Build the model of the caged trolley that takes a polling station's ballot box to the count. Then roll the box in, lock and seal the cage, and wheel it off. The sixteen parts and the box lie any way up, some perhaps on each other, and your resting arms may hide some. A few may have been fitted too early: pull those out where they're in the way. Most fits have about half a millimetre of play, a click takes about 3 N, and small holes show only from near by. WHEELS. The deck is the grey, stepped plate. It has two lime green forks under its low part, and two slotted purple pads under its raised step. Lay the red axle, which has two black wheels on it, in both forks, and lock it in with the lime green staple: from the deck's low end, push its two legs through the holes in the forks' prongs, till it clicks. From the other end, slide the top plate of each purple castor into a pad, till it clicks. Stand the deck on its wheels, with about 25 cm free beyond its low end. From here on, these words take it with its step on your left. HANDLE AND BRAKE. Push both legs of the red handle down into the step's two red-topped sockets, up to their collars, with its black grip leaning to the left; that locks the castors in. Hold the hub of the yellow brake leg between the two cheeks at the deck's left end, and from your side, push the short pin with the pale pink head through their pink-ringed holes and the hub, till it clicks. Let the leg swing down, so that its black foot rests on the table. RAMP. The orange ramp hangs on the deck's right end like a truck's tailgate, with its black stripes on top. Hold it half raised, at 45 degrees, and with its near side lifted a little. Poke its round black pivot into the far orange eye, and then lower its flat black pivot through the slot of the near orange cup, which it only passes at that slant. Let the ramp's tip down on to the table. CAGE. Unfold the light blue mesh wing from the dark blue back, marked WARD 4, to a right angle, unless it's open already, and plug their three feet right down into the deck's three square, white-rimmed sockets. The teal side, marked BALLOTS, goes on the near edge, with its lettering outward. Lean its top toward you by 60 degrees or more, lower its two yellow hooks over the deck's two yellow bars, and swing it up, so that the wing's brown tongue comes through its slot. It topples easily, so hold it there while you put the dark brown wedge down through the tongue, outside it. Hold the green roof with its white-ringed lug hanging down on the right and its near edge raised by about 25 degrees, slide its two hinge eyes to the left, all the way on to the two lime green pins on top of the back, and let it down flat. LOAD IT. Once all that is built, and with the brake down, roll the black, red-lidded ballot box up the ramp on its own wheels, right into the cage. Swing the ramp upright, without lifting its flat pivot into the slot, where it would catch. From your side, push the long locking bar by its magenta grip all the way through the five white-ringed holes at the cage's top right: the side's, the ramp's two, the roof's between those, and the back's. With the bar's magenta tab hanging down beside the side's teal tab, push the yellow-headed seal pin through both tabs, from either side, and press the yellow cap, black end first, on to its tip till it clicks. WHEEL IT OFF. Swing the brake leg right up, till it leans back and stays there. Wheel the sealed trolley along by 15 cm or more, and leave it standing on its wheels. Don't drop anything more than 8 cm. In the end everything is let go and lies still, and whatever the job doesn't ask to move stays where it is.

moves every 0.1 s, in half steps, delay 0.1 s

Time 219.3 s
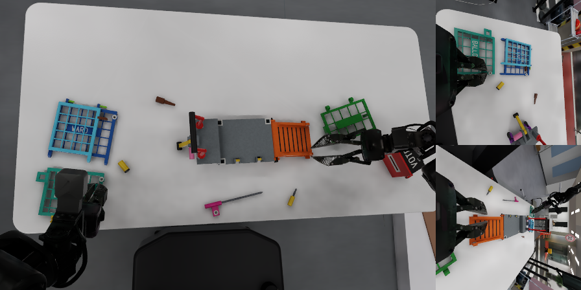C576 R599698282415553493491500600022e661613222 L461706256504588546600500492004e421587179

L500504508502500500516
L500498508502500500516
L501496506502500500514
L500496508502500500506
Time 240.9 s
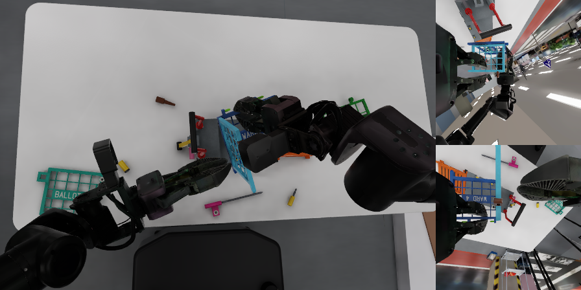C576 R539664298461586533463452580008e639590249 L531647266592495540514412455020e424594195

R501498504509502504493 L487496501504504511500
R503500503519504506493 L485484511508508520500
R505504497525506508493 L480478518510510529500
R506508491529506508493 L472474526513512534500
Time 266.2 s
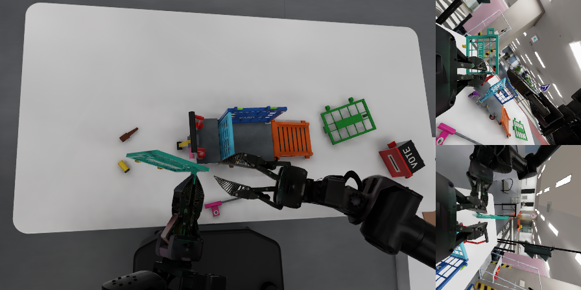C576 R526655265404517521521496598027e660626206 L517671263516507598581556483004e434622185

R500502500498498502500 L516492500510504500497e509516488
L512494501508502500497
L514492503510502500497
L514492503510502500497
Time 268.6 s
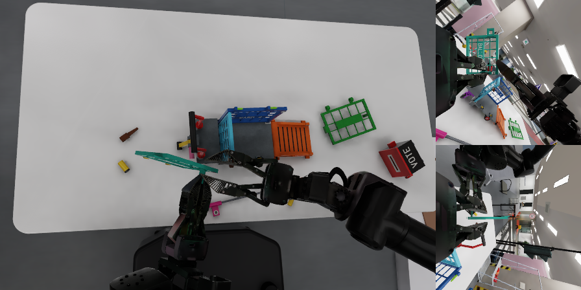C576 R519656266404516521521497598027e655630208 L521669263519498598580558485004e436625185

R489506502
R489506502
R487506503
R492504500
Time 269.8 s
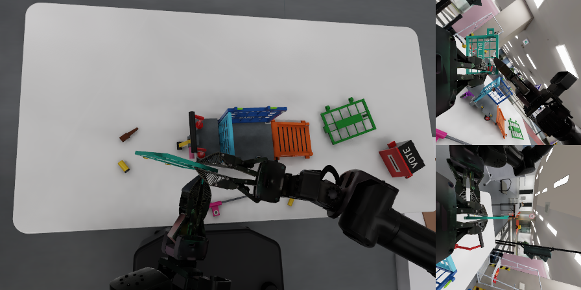C576 R516656267403515521521496598008e652632210 L521669263519498598580558485004e437625185

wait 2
L502498500500500500514
L502498500500500500513
L500498500500500500511
R498494502
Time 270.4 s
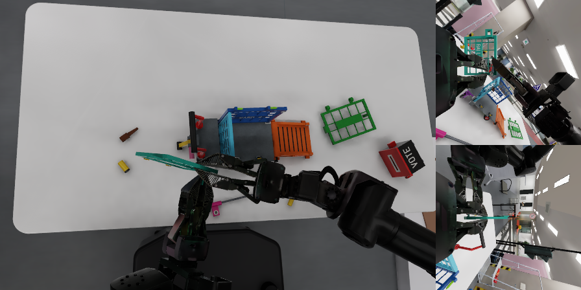C576 R516658267404516521521497598008e652632209 L522669263520498598580558485015e437625185

R500494502
R500494502
R500494502
R500496502 L498502491
R500496502 L496502481
L494504462
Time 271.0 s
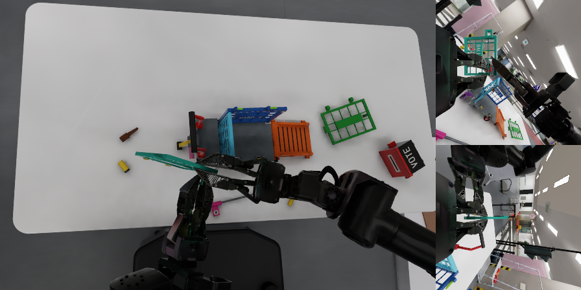C576 R516657267403516521521496598008e652632209 L521668262519497598580558486016e436625184

L493506449
L494508456
L496508464e494496470
R510488494 L499512477492502498500e496496472
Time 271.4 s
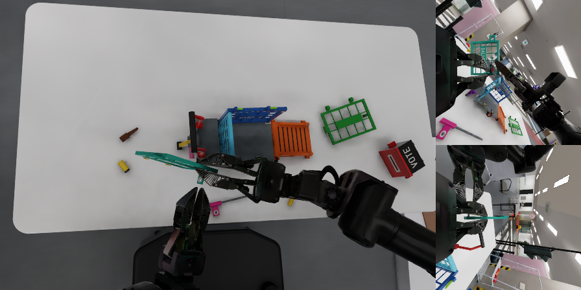C576 R516657267403516521521496598008e653632209 L520669255519497598580558486016e435624181

R521476490 L500522484486500497500
R539464488503502495493 L503528488480500496500
R550458487504502491493 L505534485475502494500
R546458488504502491493 L503528486479502495500
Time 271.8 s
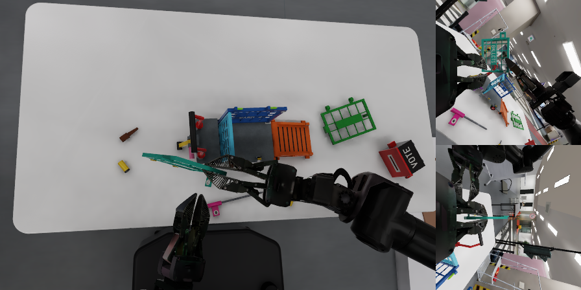C576 R522650265404518521521495598008e659626208 L520674252520510597581554477016e434623178

R548458494507502487493 L505530487479502495500
R557460494510502482493 L505534485477500495500
R562456497513502480493 L505534485477500495500
R563460502513502480493 L505534485475502494500
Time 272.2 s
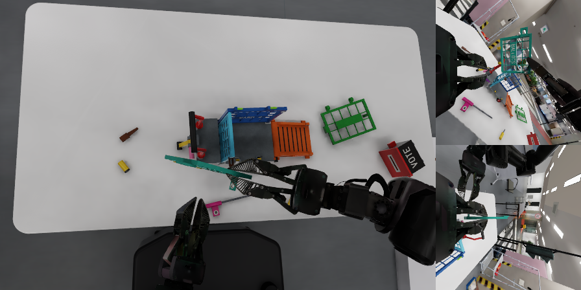C576 R531643263406526523521489597008e668616207 L521680250521523595583547470016e433621178

R566464507513504478493 L505534485475502494500
R566468508513504476493 L505532487477502495500e496494491
R567470513515504477493 L505532487477500493500e496494491
R570474518515504477493 L503536484475500494500
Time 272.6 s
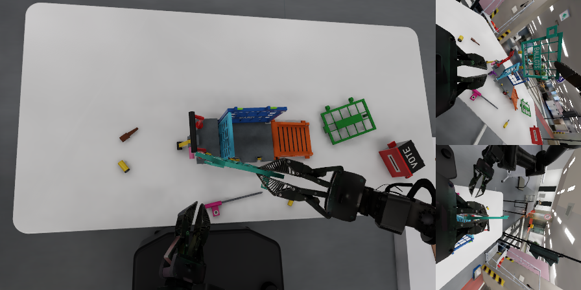C576 R544637264412537528521478595008e676601204 L522687247524538589584538461016e432620177

R572478518513504476493 L505534485475502494500
R571482522513504476493 L505530489479502495500
R572486526514504474493 L504528493479500495500
R568490525513504476493 L504528491479500495500
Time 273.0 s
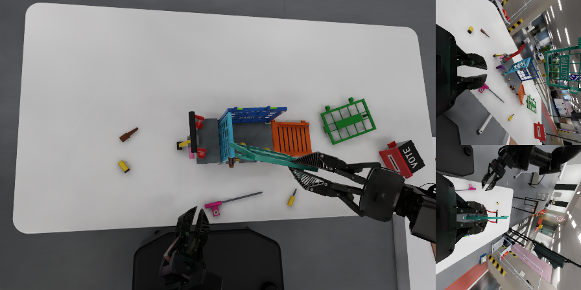C576 R560633268420550534517465592008e681586198 L523696243526555579585525454016e431618178

R567492531513504476493 L503516497487500495500
R568498534514504474493 L501514496490500498500
R560500534513504476493 L501512496492500498500
R557508537514506474493 L500506500
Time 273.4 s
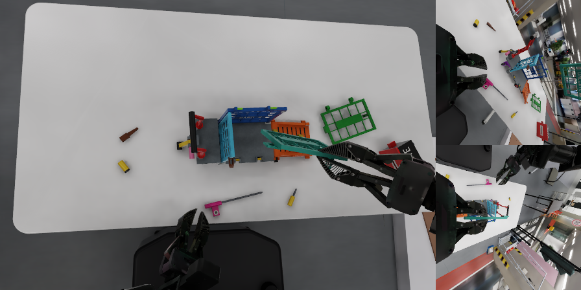C576 R572632274430559541513454588008e683578195 L524699242528561574586519452016e431618178

R558514542515506471493
R540510531511504478493
R529516535513502478493
R533528544517504471493
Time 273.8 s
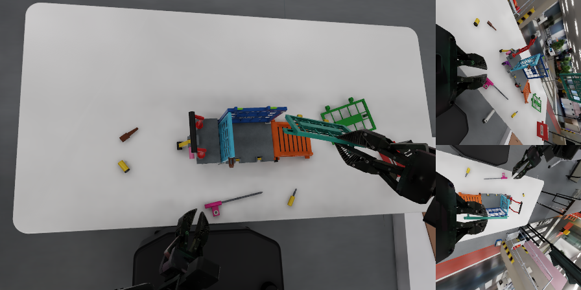C576 R581634281442565548507445583008e682579196 L524699242528561574586519452016e431618178

R520542549515506469493
R502552546515504471493
R477548532512500482493e464594553
R467548521509498488493e464574541
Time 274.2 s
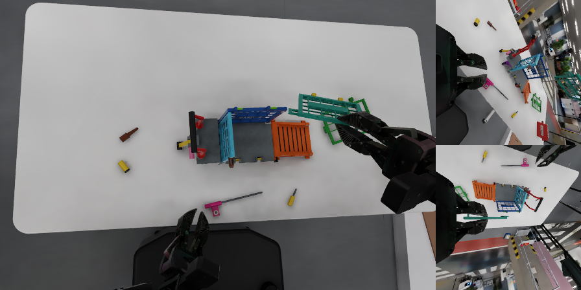C576 R585641292458569559496433575008e679592204 L524699242528561574586519452016e431618178

R468522489511494498493
R469490462517488508493
R478474444521486509493
R486480433519488508493
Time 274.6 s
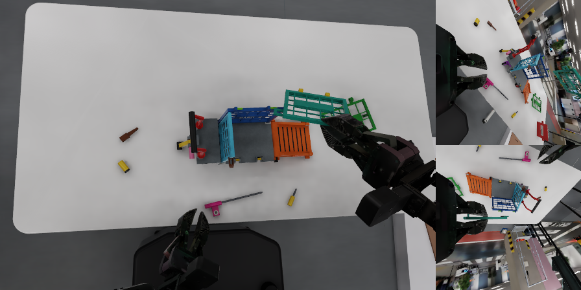C576 R577641288453559565492424564008e678595203 L523699242528561574586519452016e431618178

R487484431515488507493
R487500431515488505493
R485512429517488508493
R484528423513488507493
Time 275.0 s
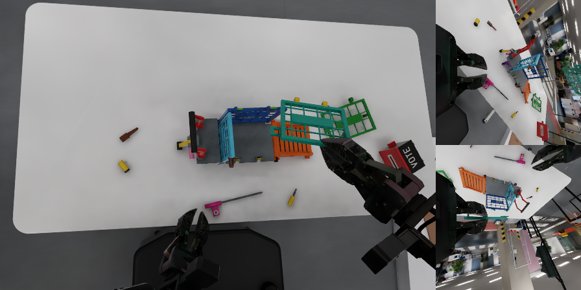C576 R573637275443546568492414551008e682586195 L523699242528561574586519452016e431618178

R489542428511490505493
R489554430509490506493
R490562432507490506493
R495570441505492503493
